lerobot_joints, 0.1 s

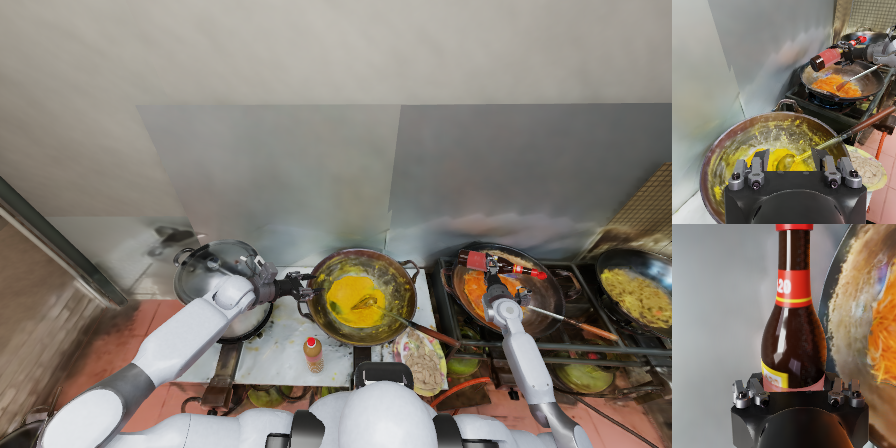R joints -53 34 29 98 135 13 29, 644 -512 389, 93 -19 -31, -34 -11 -94, 70. L joints 56 35 -28 -122 -104 16 28, 440 147 543, 47 -67 -57, -82 -57 0, 55. Camera -83 59 1382, 68 3 -73, 2 -100 -2
{"right_j1.pos": -53.2, "right_j2.pos": 34.3, "right_j3.pos": 28.9, "right_j4.pos": 98.2, "right_j5.pos": 135.2, "right_j6.pos": 12.7, "right_j7.pos": 28.5, "right_grip.pos": 78, "left_j1.pos": 56.2, "left_j2.pos": 35.0, "left_j3.pos": -28.0, "left_j4.pos": -121.7, "left_j5.pos": -104.2, "left_j6.pos": 15.6, "left_j7.pos": 27.7, "left_grip.pos": 61}

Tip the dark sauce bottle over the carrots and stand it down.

{"right_j1.pos": -53.8, "right_j2.pos": 35.1, "right_j3.pos": 30.7, "right_j4.pos": 96.3, "right_j5.pos": 136.9, "right_j6.pos": 9.7, "right_j7.pos": 26.8, "right_grip.pos": 32, "left_j1.pos": 56.2, "left_j2.pos": 35.0, "left_j3.pos": -28.0, "left_j4.pos": -121.7, "left_j5.pos": -104.2, "left_j6.pos": 15.6, "left_j7.pos": 27.7, "left_grip.pos": 62}
